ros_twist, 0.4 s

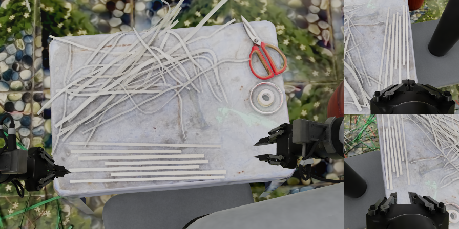R 216 -192 163, 13 45 -88, 96 -27 0, 24. L 266 237 132, -9 -46 -88, -98 19 0, 0. Camera 122 24 1121, 22 -5 -97, -22 -98 0

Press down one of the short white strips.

right_twist: {linear: {x: 0.006, y: 0.113, z: -0.065}, angular: {x: -0.08, y: 0.00, z: 0.04}}
right_gripper: {position: 0.014}
left_twist: {linear: {x: -0.012, y: -0.092, z: -0.081}, angular: {x: 0.00, y: 0.00, z: 0.00}}
left_gripper: {position: 0.000}
